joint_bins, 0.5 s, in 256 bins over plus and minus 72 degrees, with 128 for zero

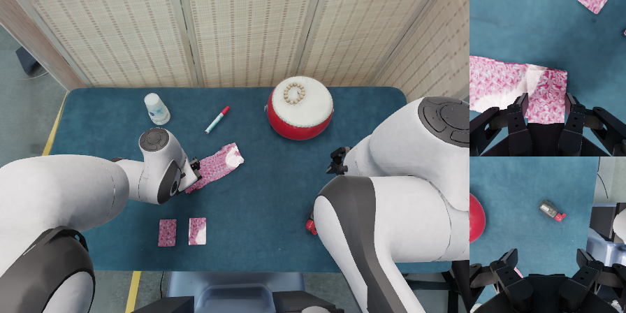R joints 0 -42 -1 -153 0 113 45, 338 -255 328, 4 1 -100, -100 1 -4, 85. L joints -6 20 -6 -139 2 162 88, 483 140 32, 3 -3 -100, -55 83 -4, 52. Camera 199 -34 879, 39 0 -92, -4 -100 -2

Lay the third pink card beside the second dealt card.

128 128 128 128 128 128 128 255 122 115 119 111 131 129 133 120
